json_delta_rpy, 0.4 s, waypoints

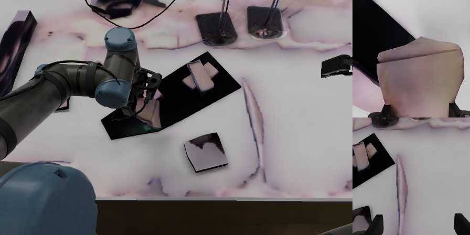R 378 -371 421, 48 1 -88, -2 -100 -2, 88. L 482 147 129, 0 0 -100, -95 30 0, 65. Camera 1 -1 862, 51 1 -86, 1 -100 -1

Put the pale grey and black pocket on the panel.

{"left": {"position": {"x": -0.1, "y": 4.7, "z": -25.3}, "rotation": {"roll": 0.0, "pitch": 0.2, "yaw": -0.1}, "grip": 0.28}}
